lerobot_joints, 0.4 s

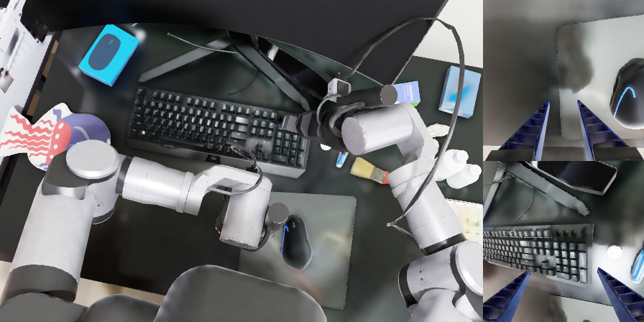R joints -63 -35 47 -66 -76 64 -59, 495 -60 101, 22 43 -88, 8 -90 -42, 102. L joints -65 28 -77 -100 60 83 -6, 253 8 34, 1 -1 -100, 14 -99 1, 45. Camera 142 -13 1121, 24 6 -97, 26 -97 0
{"right_j1.pos": -63.0, "right_j2.pos": -35.2, "right_j3.pos": 47.3, "right_j4.pos": -66.2, "right_j5.pos": -76.2, "right_j6.pos": 64.1, "right_j7.pos": -59.2, "right_grip.pos": 99, "left_j1.pos": -65.4, "left_j2.pos": 27.6, "left_j3.pos": -77.0, "left_j4.pos": -100.3, "left_j5.pos": 59.9, "left_j6.pos": 82.5, "left_j7.pos": -6.4, "left_grip.pos": 43}

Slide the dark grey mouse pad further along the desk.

{"right_j1.pos": -63.0, "right_j2.pos": -35.2, "right_j3.pos": 47.3, "right_j4.pos": -66.2, "right_j5.pos": -76.2, "right_j6.pos": 64.1, "right_j7.pos": -59.2, "right_grip.pos": 100, "left_j1.pos": -64.3, "left_j2.pos": 26.8, "left_j3.pos": -78.0, "left_j4.pos": -98.2, "left_j5.pos": 58.8, "left_j6.pos": 80.9, "left_j7.pos": -5.5, "left_grip.pos": 43}
